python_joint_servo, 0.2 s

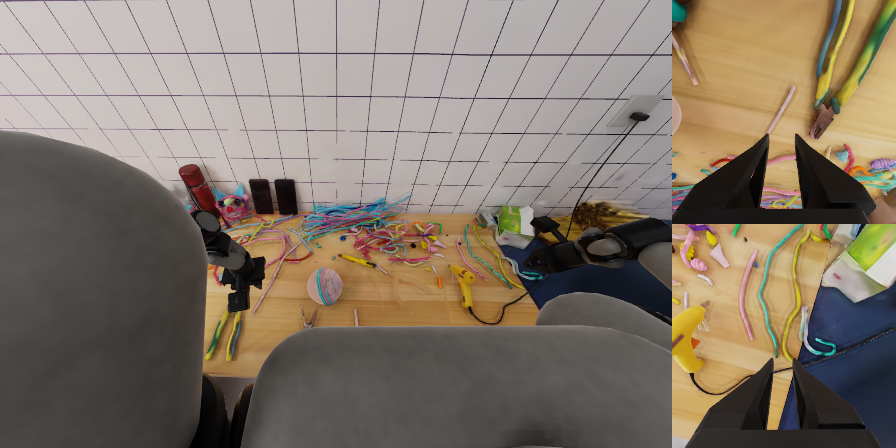R joints 32 78 40 -111 45 57 -36, 413 -500 108, 37 9 -92, 24 -97 0, 23. L joints -53 68 -78 -96 -62 -40 -34, 364 298 70, -1 -2 -100, -18 98 -1, 31. Torso joints 665. Base. Camera 63 60 631, 70 0 -71, 0 -100 -1
right.servo_j([0.555, 1.354, 0.693, -1.941, 0.777, 0.990, -0.629])
right.gripper.move(0.023)
left.servo_j([-0.921, 1.183, -1.364, -1.677, -1.075, -0.703, -0.590])
left.gripper.move(0.031)
torso.move(0.665)
base.move(0.000, 0.000, 0.000)

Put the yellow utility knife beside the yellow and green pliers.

right.gripper.move(0.024)
left.servo_j([-0.921, 1.154, -1.346, -1.663, -0.980, -0.675, -0.672])
left.gripper.move(0.033)
